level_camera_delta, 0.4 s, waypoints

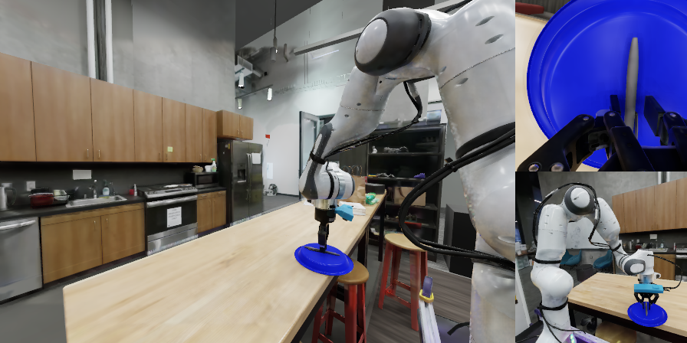R 271 350 687, 0 100 0, -46 0 -89, 31. Camera 393, 0 6 100, 100 -2 0

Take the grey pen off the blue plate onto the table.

R500475500500500500501
